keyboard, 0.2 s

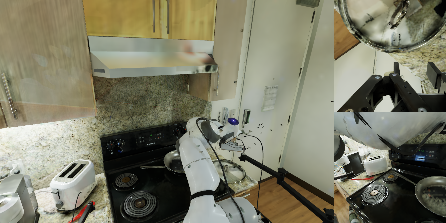R 460 692 1173, 11 87 48, -97 -1 24, 46. Camera 903, 0 31 95, 100 0 0

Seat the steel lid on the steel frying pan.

> a1
